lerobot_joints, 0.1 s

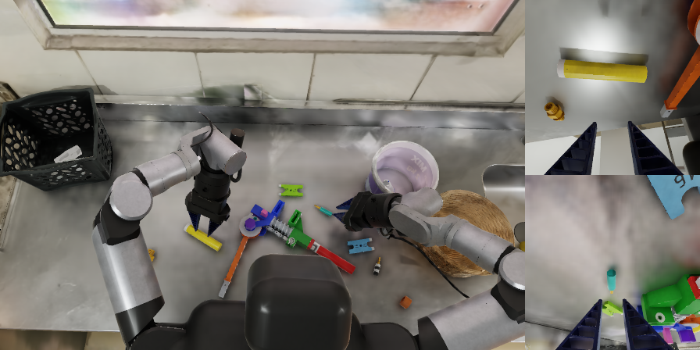R joints -83 -89 92 -114 72 -32 -118, 389 -195 55, 24 41 -88, -87 50 0, 24. L joints -105 50 -100 -79 122 96 64, 308 188 96, -44 18 -88, -37 -93 0, 36. Camera 7 32 1181, 40 0 -92, 3 -100 1
{"right_j1.pos": -83.2, "right_j2.pos": -89.4, "right_j3.pos": 92.2, "right_j4.pos": -113.7, "right_j5.pos": 72.2, "right_j6.pos": -32.1, "right_j7.pos": -117.7, "right_grip.pos": 23, "left_j1.pos": -105.3, "left_j2.pos": 49.7, "left_j3.pos": -99.7, "left_j4.pos": -79.2, "left_j5.pos": 122.3, "left_j6.pos": 96.4, "left_j7.pos": 64.4, "left_grip.pos": 35}

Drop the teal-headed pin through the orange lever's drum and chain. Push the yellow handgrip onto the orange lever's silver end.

{"right_j1.pos": -83.2, "right_j2.pos": -89.4, "right_j3.pos": 92.2, "right_j4.pos": -113.7, "right_j5.pos": 72.2, "right_j6.pos": -32.1, "right_j7.pos": -117.7, "right_grip.pos": 23, "left_j1.pos": -103.0, "left_j2.pos": 54.0, "left_j3.pos": -100.2, "left_j4.pos": -76.2, "left_j5.pos": 126.9, "left_j6.pos": 94.3, "left_j7.pos": 56.1, "left_grip.pos": 36}
